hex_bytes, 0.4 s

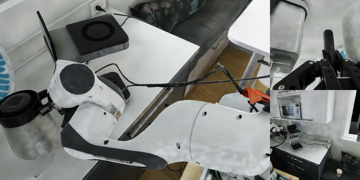R -258 661 506, -41 81 43, -69 3 -72, 18. Camera 1057, 0 76 65, 100 0 0

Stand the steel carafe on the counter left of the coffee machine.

8F88FE854A6E797A7DFFF
